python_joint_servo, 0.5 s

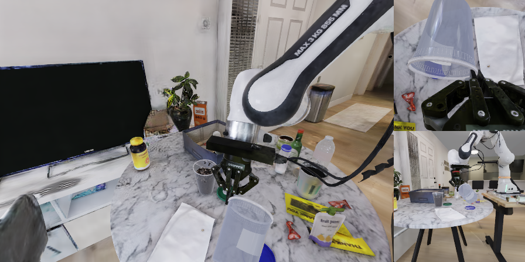R joints -10 24 30 -125 18 145 73, 504 252 156, -13 37 -92, 94 33 0, 6. Camera 334 529 529, 65 -61 -45, -70 -72 -3
arm.servo_j([-0.177, 0.421, 0.528, -2.174, 0.315, 2.537, 1.268])
arm.gripper.move(0.006)

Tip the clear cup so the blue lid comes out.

arm.servo_j([-0.007, 0.288, 0.334, -2.194, -0.071, 2.444, 1.613])
arm.gripper.move(0.000)
